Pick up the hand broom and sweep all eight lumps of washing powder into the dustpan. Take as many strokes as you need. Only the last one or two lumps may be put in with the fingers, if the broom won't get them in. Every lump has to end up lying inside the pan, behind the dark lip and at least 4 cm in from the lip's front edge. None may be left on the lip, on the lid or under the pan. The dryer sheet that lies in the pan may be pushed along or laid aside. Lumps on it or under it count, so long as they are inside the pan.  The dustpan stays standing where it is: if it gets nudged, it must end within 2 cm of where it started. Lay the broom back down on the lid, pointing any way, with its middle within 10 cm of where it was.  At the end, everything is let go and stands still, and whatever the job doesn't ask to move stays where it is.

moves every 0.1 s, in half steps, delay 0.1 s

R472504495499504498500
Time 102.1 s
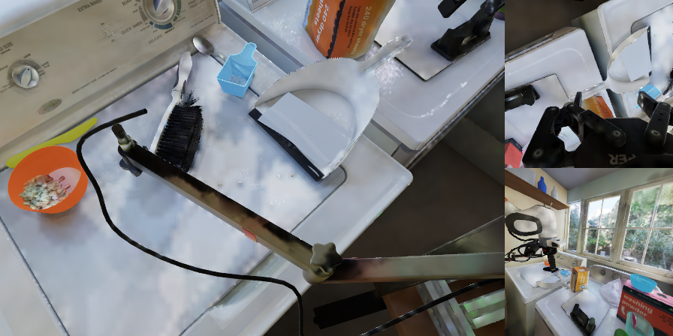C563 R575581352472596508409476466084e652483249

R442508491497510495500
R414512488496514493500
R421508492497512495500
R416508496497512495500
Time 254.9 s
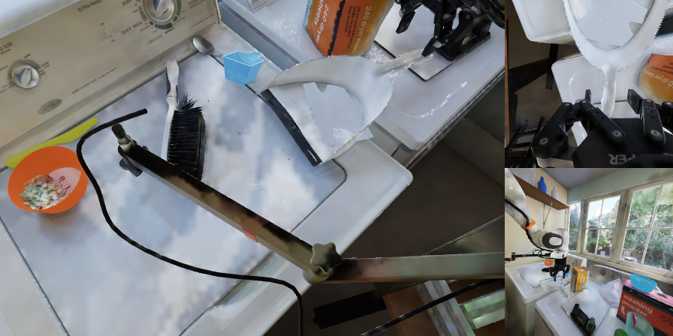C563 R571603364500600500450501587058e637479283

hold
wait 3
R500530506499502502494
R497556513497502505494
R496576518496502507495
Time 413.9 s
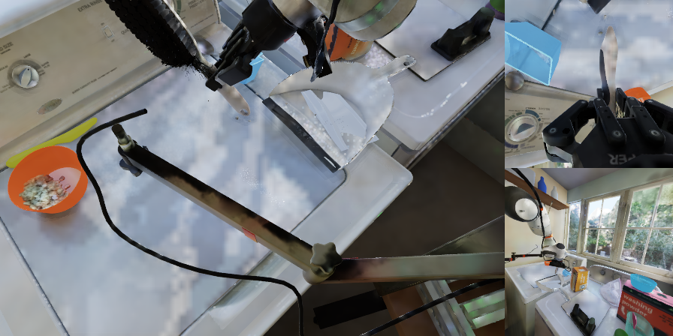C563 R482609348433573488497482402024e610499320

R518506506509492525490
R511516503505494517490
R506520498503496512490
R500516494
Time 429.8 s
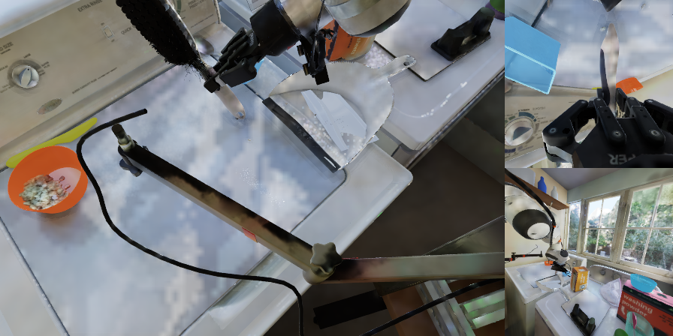C563 R480612349424562479505473404024e616509334

R480486520500486494490
R482488519500488494490
R487494514498492494490
R489500507498494494490
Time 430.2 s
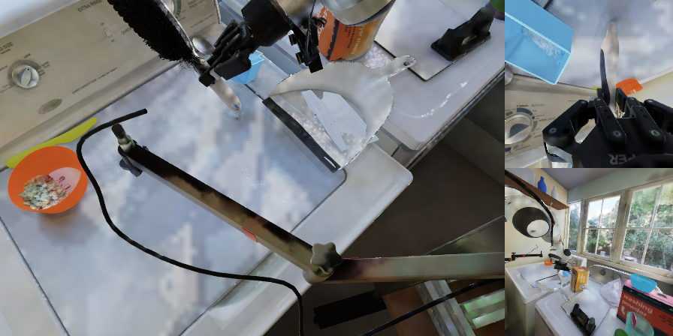C563 R478611352426563476510475404024e613509332

R490504503498496494490
R492502500
R492500500
R492496500
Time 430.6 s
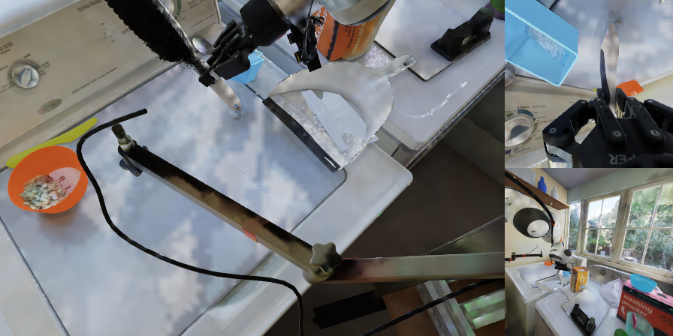C563 R478613352427564476511475404024e612509332

R490494501
R490494501
R490494501
R492494500
R496496501
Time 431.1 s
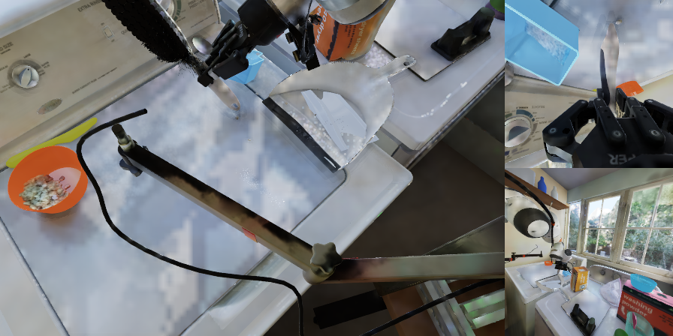C563 R477613352428564475511475404024e611509332

hold
R504498501
R504498499
R504498499
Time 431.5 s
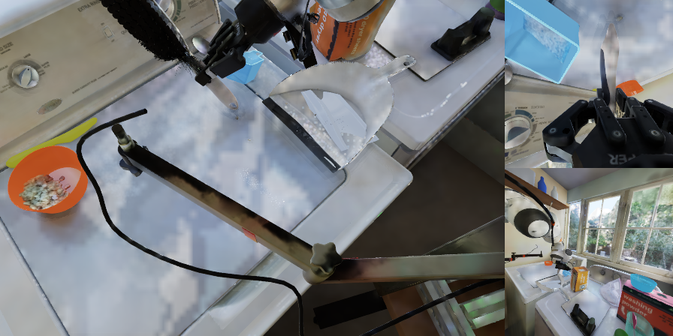C563 R476612353428564474511474404024e610509331

R504498499
R504500499
R503500497
R503502497
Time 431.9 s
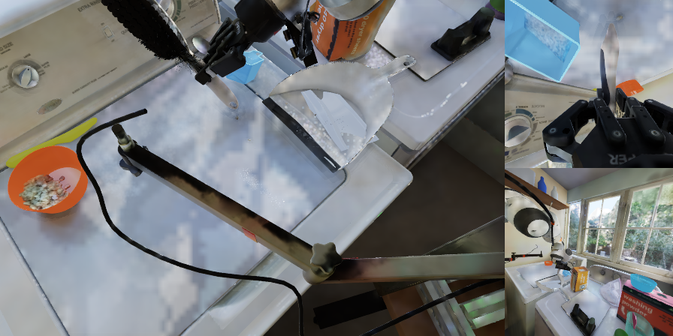C563 R476612353428564474511474404024e610509331

R503502497
R503502497
R503502497
R503502497
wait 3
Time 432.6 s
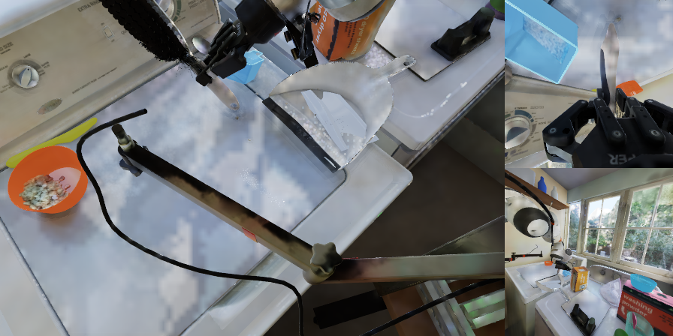C563 R476612352428565474512474404024e610509331

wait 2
R501502502
R501506502
R501508502
R499510502
R499512502
R497512503
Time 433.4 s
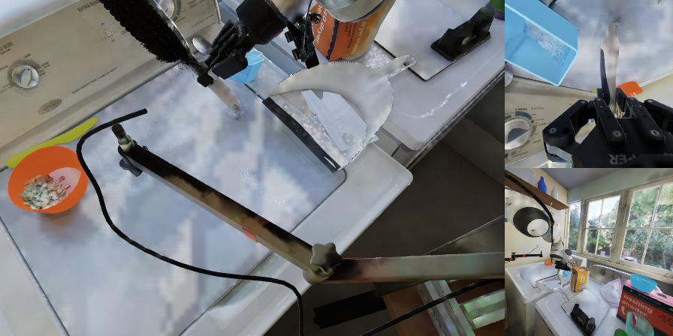C563 R477613352429565474511474404024e610509331

R494514502
R494516502
R492516502
R490518503
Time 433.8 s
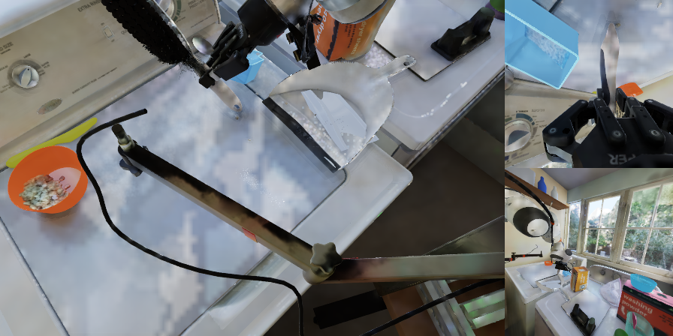C563 R478614352429565474511474404024e610509331

R490520503
R488520503
R488522503
R486522504
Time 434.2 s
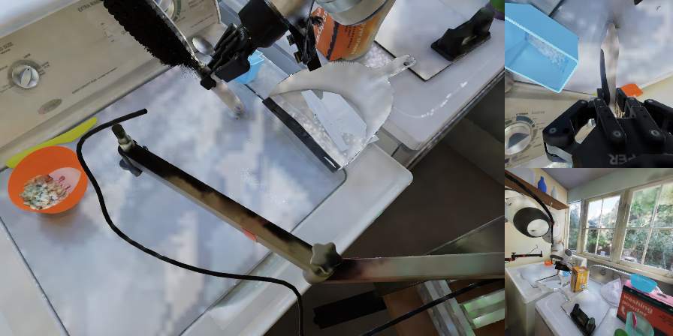C563 R478615352429565473511473404024e610509331

R486520504
R487518506
R485516506
R485516506
R485516506
R485516506
R485516506
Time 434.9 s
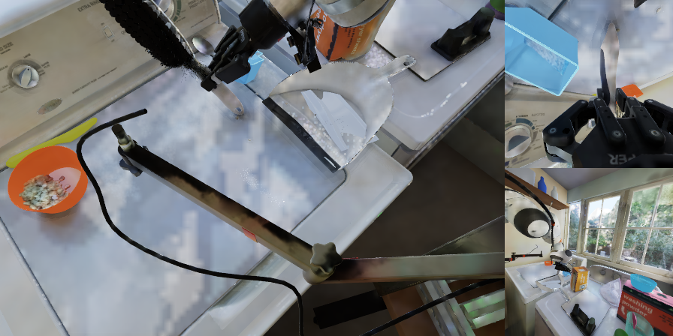C563 R478615352429565473511473404024e610510332

R500500500500500500490
R500500500
R504498501
R504496501
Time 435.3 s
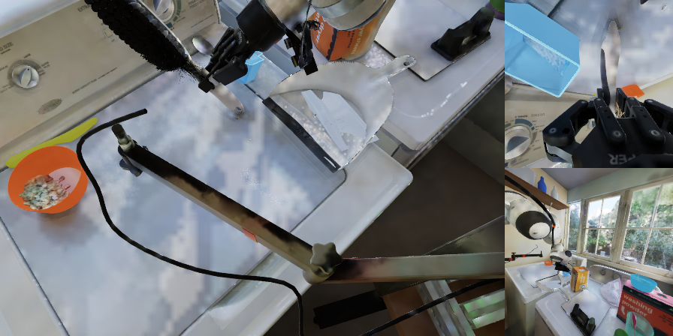C563 R477616352429565474511473404023e610511332

R502494501
R500490500
R494490502
R488490501
R488492501
R490494501
R494494502
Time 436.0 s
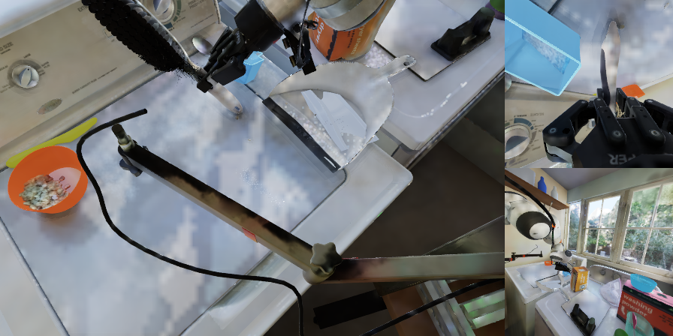C563 R476616352429565474511474404023e609511332

R498494501
R500494494
R501494487
R501494481
R502494477
R504494478
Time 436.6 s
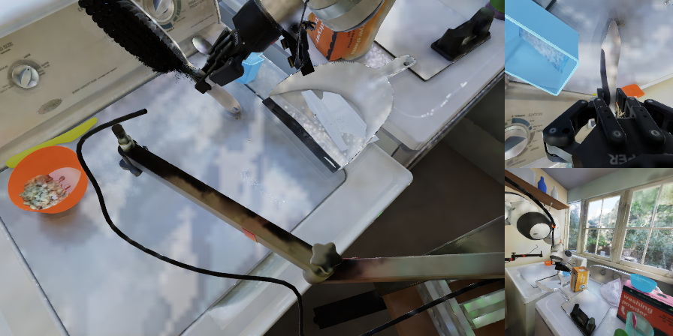C563 R475616351429565474512474404023e608511332

R506494476
R507494473
R508494475
R509492479
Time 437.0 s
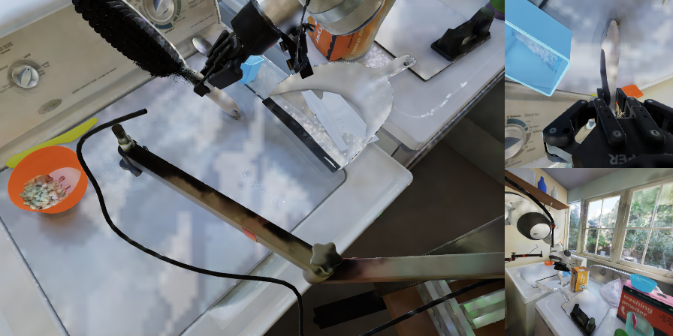C563 R475616350429565474512474404023e608511332

R510492483
R511492487
R511492487
R511492487
R511492489
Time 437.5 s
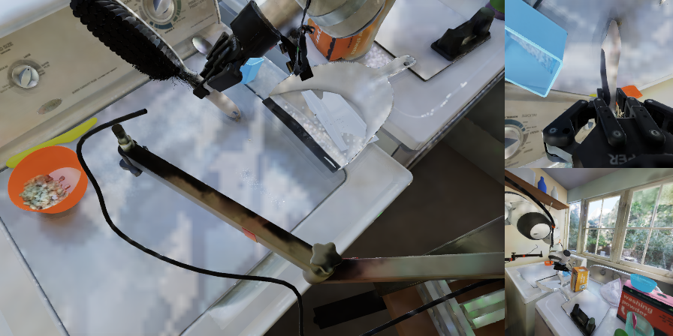C563 R475616348429565474512474404023e608511332

R511492493
R510492499
R507492502
R503490503
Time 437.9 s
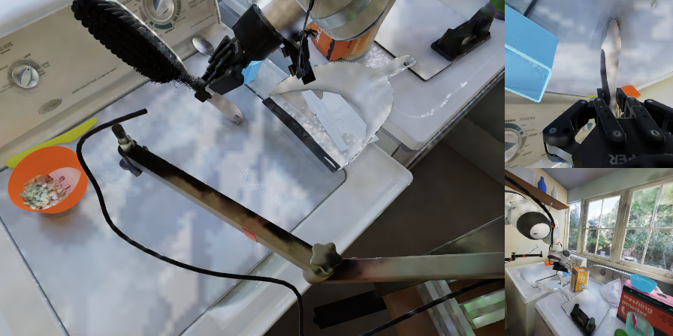C563 R476617347429565473511472404023e609511332

R501490502
R498492501
R498496499
hold
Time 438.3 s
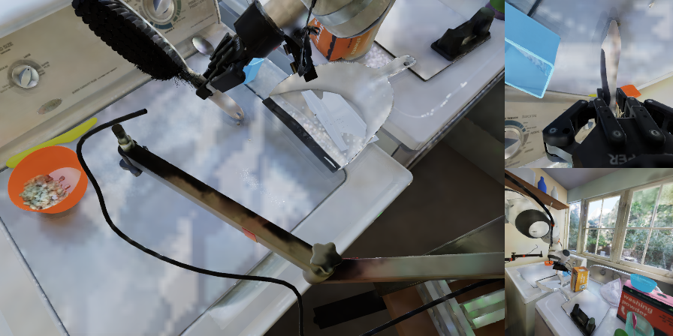C563 R476615347429566474510473404023e609510331

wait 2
R498504501
R497506503
R498506499
R498506492
R498506486
R499504482
R498502478
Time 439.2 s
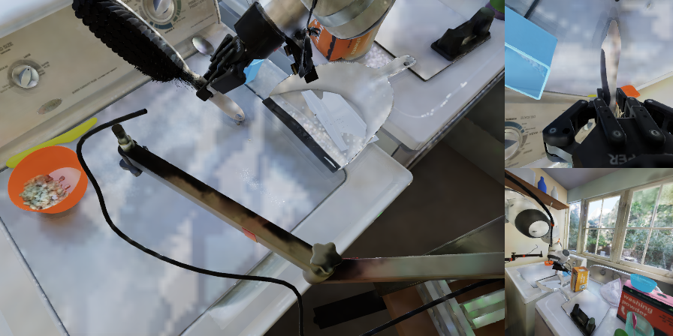C563 R476616346429566473510472404023e609509331

R499502480
R501500481
R502500485
R504500491507500502490
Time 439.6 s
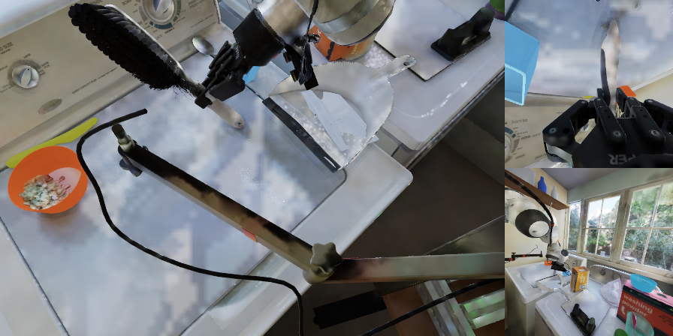C563 R476616342430565472511471405023e609509331

R504500493507500502490
R506500492507500502490
R505500495505500503490
R504498499
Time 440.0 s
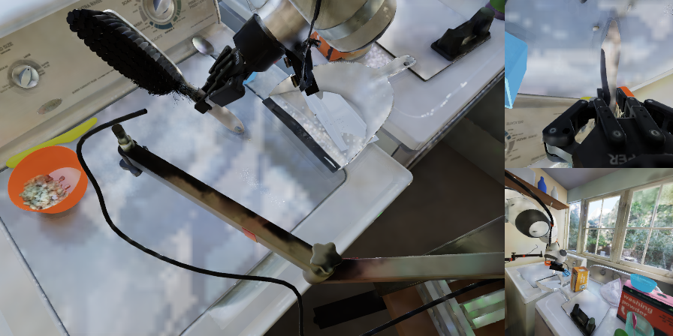C563 R476616340430565472510471405023e609509330

R503498503505498503490
R502498508507498502490
R502498508507498502490
R502498508507498502490
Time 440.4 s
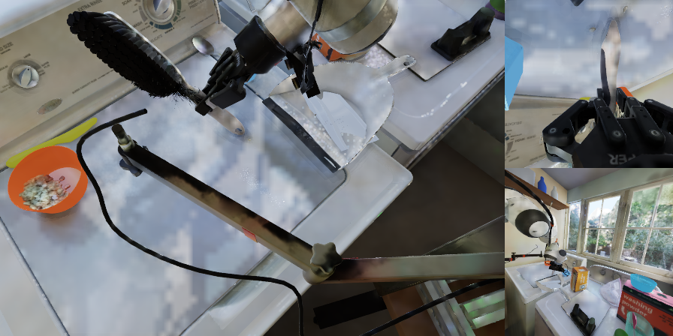C563 R477616339430565472510471405023e609509330

R502498506
hold
hold
hold
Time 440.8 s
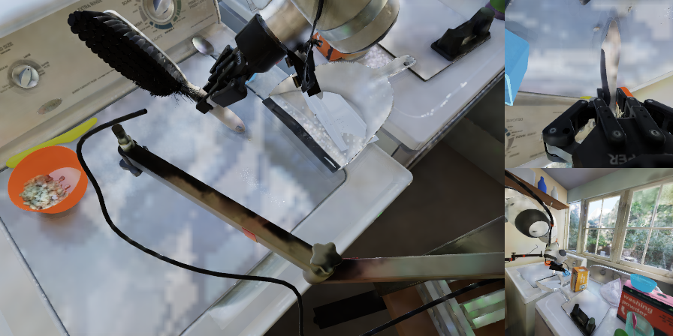C563 R477616340429566474511473404023e610509330

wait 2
R499490502
R497478503
R494478510494492502490
R492478515490484501490
